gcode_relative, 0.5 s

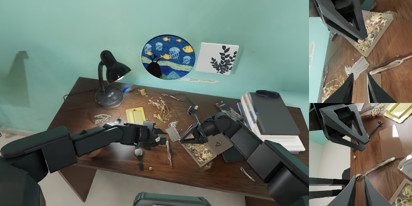R 463 -78 98, -27 82 -50, 76 -14 -63, 13. L 475 -2 94, 33 -77 -54, -78 10 -62, 21. Camera 35 25 811, 65 2 -76, 7 -100 3

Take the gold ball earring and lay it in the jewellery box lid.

T1 G91 G1 X29.6 Y-38.4 Z-7.6 A-15.6 B-6.7 C4.2 S7.5
T2 G91 G1 X42.4 Y25.8 Z-8.7 A7.9 B8.7 C15.4 S21.3
